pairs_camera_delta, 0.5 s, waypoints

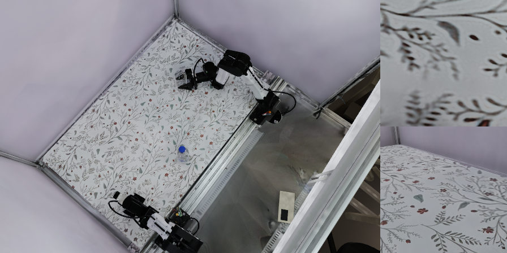R -59 -238 1580, -97 25 -3, -25 -92 30, 52. L -312 365 1428, -60 -10 79, 50 -82 27, 26. Camera 1497, 0 -30 -95

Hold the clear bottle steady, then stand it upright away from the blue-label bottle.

R: position x=+1 y=+0 z=+3 rotation rx=-0.1 ry=+0.7 rz=+0.3 grip=-11 | L: position x=+2 y=-2 z=+5 rotation rx=+0.2 ry=+1.2 rz=+1.5 grip=-10
